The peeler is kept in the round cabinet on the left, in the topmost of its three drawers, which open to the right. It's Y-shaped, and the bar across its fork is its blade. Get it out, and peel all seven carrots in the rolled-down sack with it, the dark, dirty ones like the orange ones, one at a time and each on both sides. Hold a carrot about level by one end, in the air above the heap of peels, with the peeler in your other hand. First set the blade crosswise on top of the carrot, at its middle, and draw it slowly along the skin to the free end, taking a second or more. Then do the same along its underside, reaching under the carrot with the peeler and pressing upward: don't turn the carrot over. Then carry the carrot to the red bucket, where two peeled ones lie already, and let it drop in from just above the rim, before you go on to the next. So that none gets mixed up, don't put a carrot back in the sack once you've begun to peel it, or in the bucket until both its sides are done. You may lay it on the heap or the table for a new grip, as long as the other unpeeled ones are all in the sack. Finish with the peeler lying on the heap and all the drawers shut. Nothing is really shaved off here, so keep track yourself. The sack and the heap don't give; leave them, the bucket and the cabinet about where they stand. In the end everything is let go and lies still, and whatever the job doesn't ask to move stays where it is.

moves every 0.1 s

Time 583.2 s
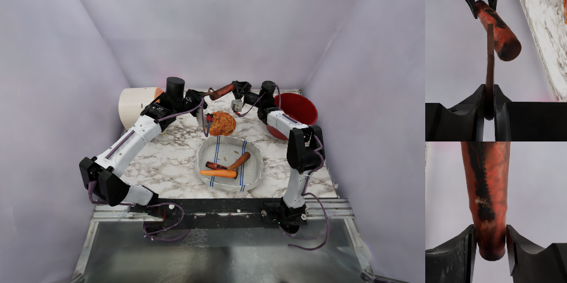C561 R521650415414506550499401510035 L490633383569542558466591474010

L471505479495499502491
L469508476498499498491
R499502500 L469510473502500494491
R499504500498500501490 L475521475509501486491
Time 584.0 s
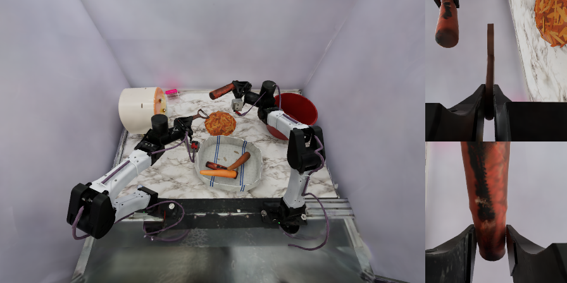C561 R521649415414505550502401512035 L477658370574527561482596479010

R499506500496500503490 L521496524529500470491
R499506500497500502490 L535487534527500473491
R499506500 L546485540524500476491
R499506500 L553481543522499478491
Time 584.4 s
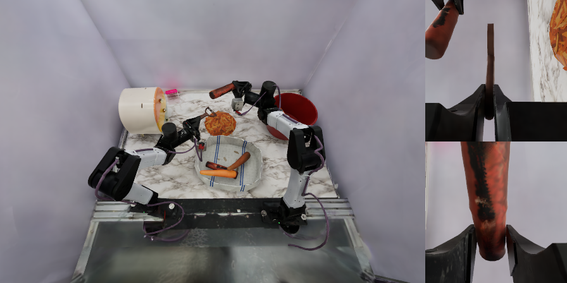C561 R521649415414504550504401514035 L487669379578509561496599490010

R499506500 L552471546521497479491
R499506500 L538454542522495480491
R499505501 L527452535519494481491
R499505501 L512463521513495486491
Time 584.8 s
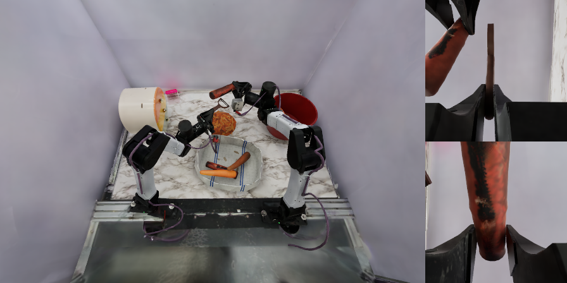C561 R521650415414504550504401514035 L502666391578491562508600505010

R500504501 L503475512508496490491
R500504501 L498480506505497493491
R500504501 L497482505504497494491
R499504501 L498485506503497494491
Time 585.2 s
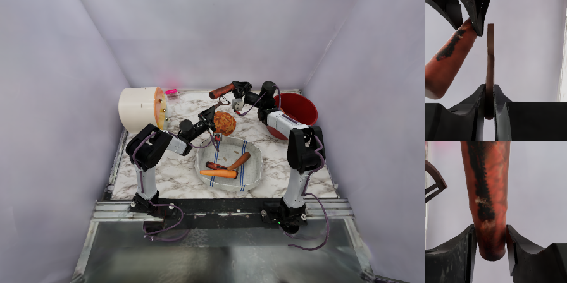C561 R521649415414504550504401514035 L502664392577486562511599509010

R500504501 L498486506503497495491
R500504501 L498488505502498495491
R500504501 L499493503501498497491
R499504501 L499498502
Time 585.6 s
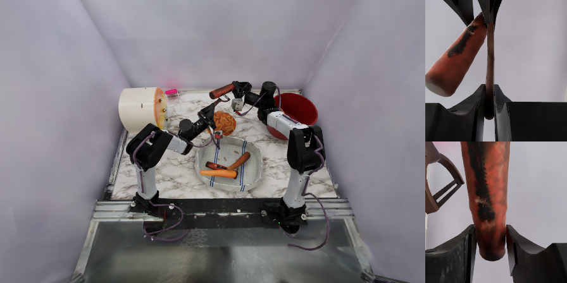C561 R521649415414504550504401514035 L502660393575481563515598512010

R500504501
R500504501 L501502500
R500503501 L501501499
R500503501
R500503501
R500503501
R499503501
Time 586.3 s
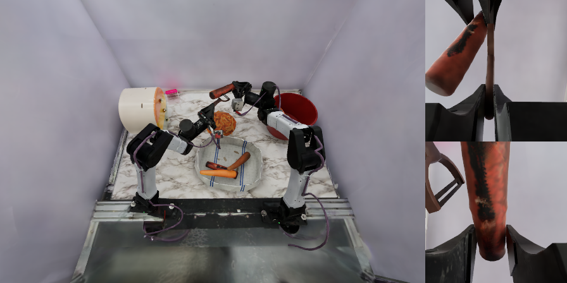C561 R521650415414504550504401514035 L502660394575481564515598511010

R500503501
R500502501
hold
hold
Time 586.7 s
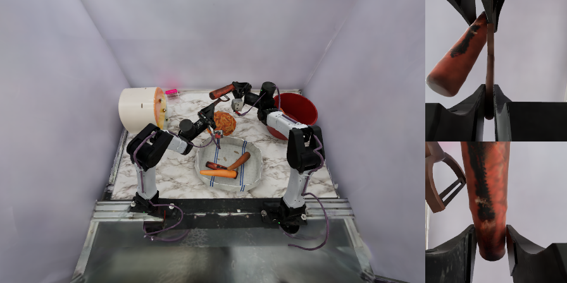C561 R521651415414504550504401515035 L502660394575481564515598511010

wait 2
L500493502
L500485504
L500477504
L499467503
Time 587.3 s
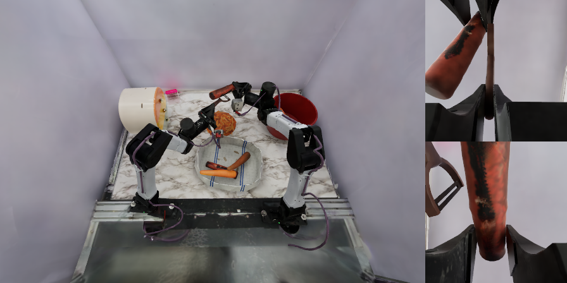C561 R521651415414504550504401515035 L502660394575484564513599509010

L497465500503501499491
L496471499
L493480496
L490480493503501498491
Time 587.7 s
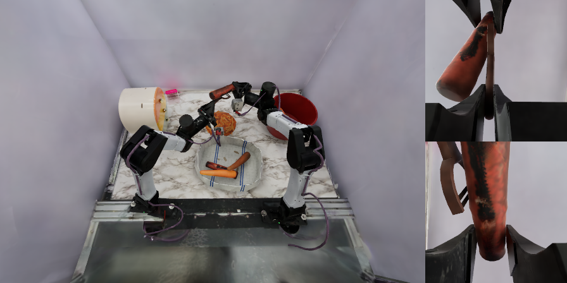C561 R521650415414504550504401515035 L502656394575486564513599508010

L486481490504501498491
L482481487504501498491
L479481485505501497491
L478481486505500497491
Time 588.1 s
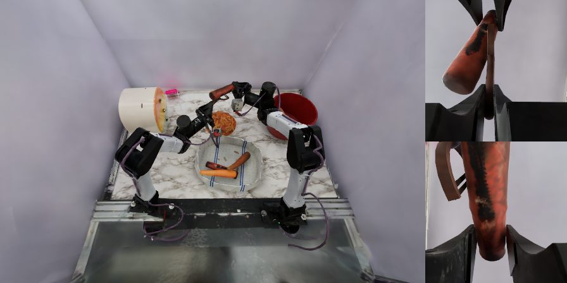C561 R521650415414504550504401514035 L499655392576487564512599506010

L478482486505500497491
L478482486505500497491
L478483486505500497491
L478482486506500497491
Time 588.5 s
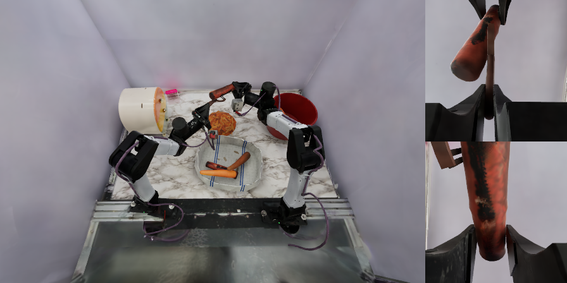C561 R521650415414504550504401515035 L495655388576487564512599506010

L477483487506500497491
L477483486506500497491
L477484486506500497491
L478486486506500497491
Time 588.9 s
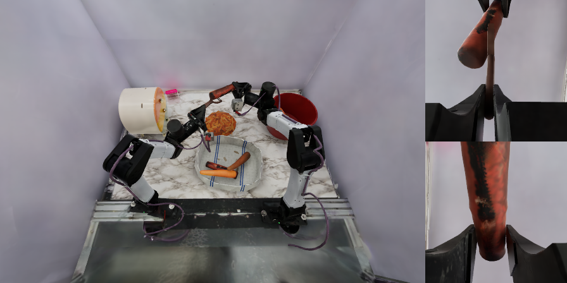C561 R521651415414504550504401515035 L491654385575487564512599506010

L479489486506501497491
L478492485506501497491
L483492488505501497491
R500498500 L488491491504501497491
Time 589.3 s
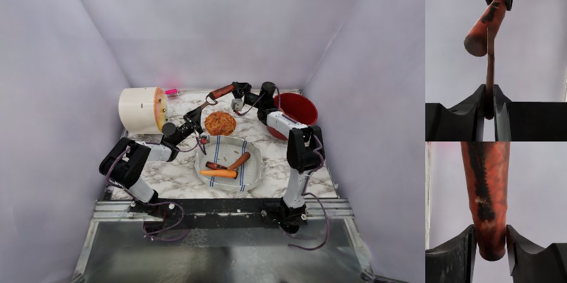C561 R521651415414505551504401516035 L486654383575485564513599508010

R500498499 L493491493504501497491
R499498499 L494491494504501498491
R499498499 L494491494504501498491
R499498499 L494491494504501498491
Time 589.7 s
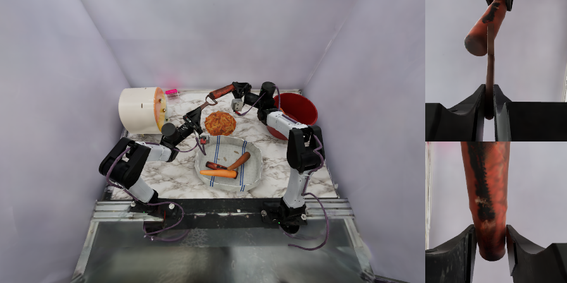C561 R521651415414505550504401516035 L486654382575485564513599508010

R500498500 L494491495504500498491
R500498500 L496491497503500498491
L497491498503500498491
L498492499503499499491
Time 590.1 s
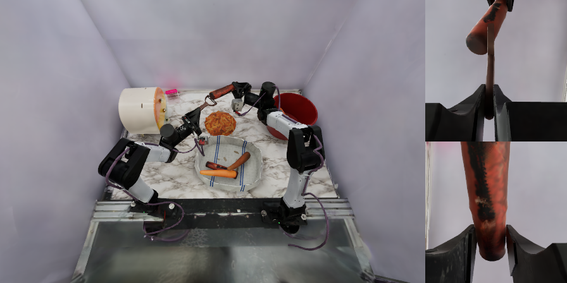C561 R521651415414504550504401515035 L485654381576484563514599508010

L498492500503499499491
L499493500503499499491
L499494500
L499494500
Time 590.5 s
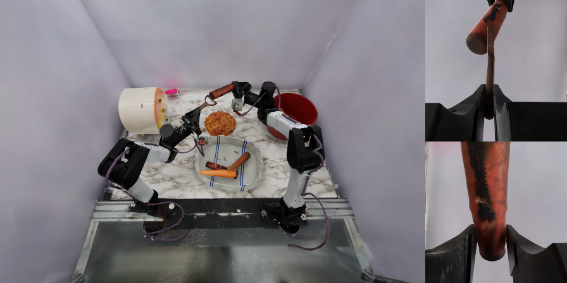C561 R521650415413503550504401514035 L485654381576483563514599509010

R501502500 L500495500
R501503500 L499495500
R501503500 L500495500
R501503500 L500495500
R501503500 L500495500
R501503500 L499495500
R501503500 L500496500
R501503500 L500496500
R501503500 L500496500
R501503500 L500496500
R501502500 L500496500
R500503500 L492497494
R501503500 L484498489
R501503500 L472499480500500499491
R502502501 L463499474
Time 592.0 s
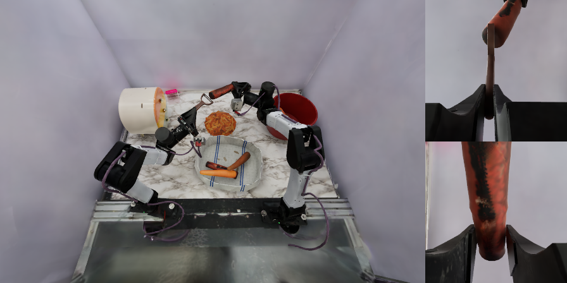C561 R521651415414505551504401516035 L479647377573475563517597519010

R510502497496503502490 L465504479483503498491
R517500493493506504490 L473520489463507497491
R534501488486514506490 L480530501446510495491
R547493483481521509490 L483542509435512493491
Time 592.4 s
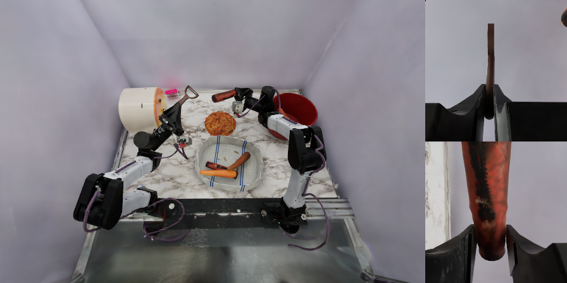C561 R527661414420514558505404529035 L466629368571466562526594521010

R555482481480526511490 L485550517427513492491
R558478481479529512490 L483556518420514491491
R558484482478529513490 L479552513417514488491
R558497482474530513490 L475545505416514485491
